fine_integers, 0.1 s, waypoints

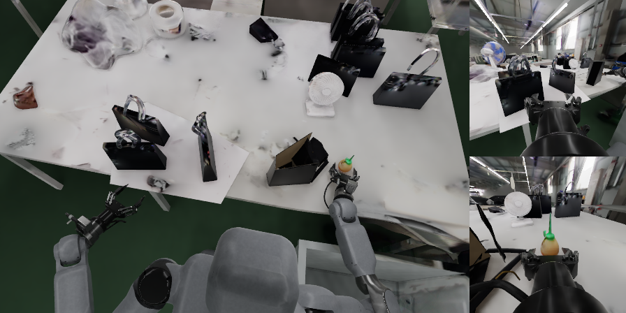R 647 -414 26, 89 -14 -43, -15 -99 0, 88. L 297 450 175, 89 -36 -29, -37 -93 1, 88. Camera -3 -5 1269, 43 8 -90, 19 -98 0
64702,-41397,2619,25783,-1965,16291,8780,29672,45016,17511,23142,-4402,17057,8780

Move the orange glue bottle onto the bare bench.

65924,-41994,2094,25785,-2076,16300,8780,29673,45017,17511,23142,-4402,17057,8780
